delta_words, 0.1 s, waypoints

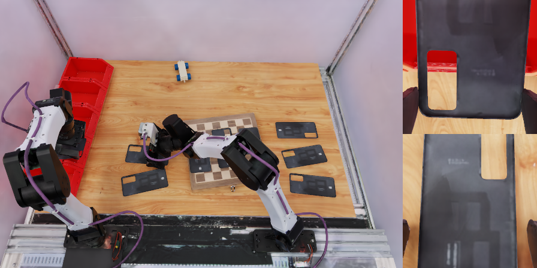R -177 968 461, -86 51 7, 8 0 100, 92. L -424 899 452, -33 94 2, 3 -1 100, 76. Camera 992, 1 87 49, 100 -1 0

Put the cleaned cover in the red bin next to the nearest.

R down 1 tipaway 0 open 1 L right 2 down 12 away 1 tipnear 1 cw 1 open 9
